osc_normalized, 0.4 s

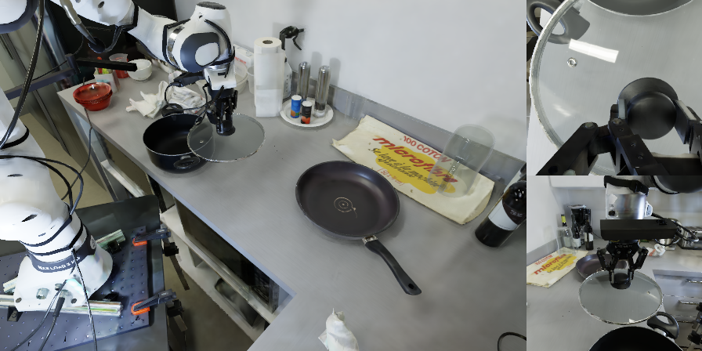R 442 280 206, 0 1 -100, 72 69 1, 46. Camera 322 -529 779, 21 69 -70, 96 -29 0

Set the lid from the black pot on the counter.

[0.255, -0.229, -0.013, 0.000, 0.000, 0.000, 0.86]
